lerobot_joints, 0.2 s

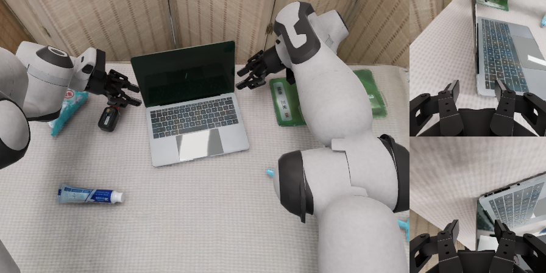R joints 11 67 -13 -54 60 102 30, 737 -26 68, -15 72 -68, -98 -2 19, 52. L joints 26 42 -8 -100 -52 117 75, 629 297 70, 13 -76 -63, -92 -32 21, 52. Camera 144 -18 886, 41 9 -91, 15 -99 -3
{"right_j1.pos": 10.9, "right_j2.pos": 66.9, "right_j3.pos": -12.7, "right_j4.pos": -54.3, "right_j5.pos": 60.4, "right_j6.pos": 101.8, "right_j7.pos": 30.0, "right_grip.pos": 61, "left_j1.pos": 26.2, "left_j2.pos": 42.1, "left_j3.pos": -8.5, "left_j4.pos": -99.8, "left_j5.pos": -51.8, "left_j6.pos": 117.4, "left_j7.pos": 74.9, "left_grip.pos": 61}

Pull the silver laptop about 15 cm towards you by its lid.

{"right_j1.pos": 11.3, "right_j2.pos": 69.1, "right_j3.pos": -11.8, "right_j4.pos": -52.7, "right_j5.pos": 60.7, "right_j6.pos": 102.6, "right_j7.pos": 30.6, "right_grip.pos": 47, "left_j1.pos": 25.2, "left_j2.pos": 43.8, "left_j3.pos": -9.1, "left_j4.pos": -99.1, "left_j5.pos": -52.3, "left_j6.pos": 118.8, "left_j7.pos": 74.8, "left_grip.pos": 47}
